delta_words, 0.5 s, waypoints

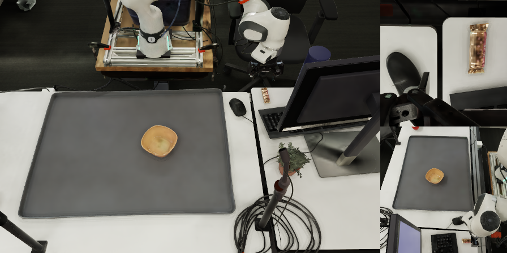R 323 1046 1010, 1 100 2, 100 -1 2, 84. Camera 1160, 0 81 58, 100 0 0

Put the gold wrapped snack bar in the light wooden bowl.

R right 29 down 28 near 5 tipnear 1 cw 1
